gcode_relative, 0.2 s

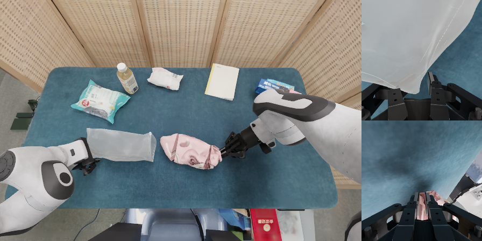R 428 -188 59, -40 66 -64, -88 -9 46, 10. L 376 352 39, 22 -13 -97, -86 -49 -13, 23. Camera 287 -8 754, 37 1 -93, 7 -100 1

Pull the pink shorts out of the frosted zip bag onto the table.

T1 G91 G1 X-8.5 Y-12.7 Z-2.0 A0.0 B1.6 C-0.6 S0.0
T2 G91 G1 X-6.1 Y18.8 Z-0.8 A-0.1 B3.0 C-0.8 S5.3
